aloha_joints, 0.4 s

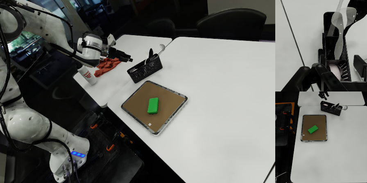R joints 17 24 2 -121 -84 151 -59, 634 163 196, 61 -29 -73, -46 -89 -3, 55. Camera 218 -623 642, 29 71 -64, 65 -64 -41
[0.290, 0.417, 0.042, -2.109, -1.461, 2.639, -1.035, 0.63]

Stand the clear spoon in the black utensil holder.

[0.292, 0.088, 0.054, -2.379, -1.314, 2.592, -1.177, 0.86]
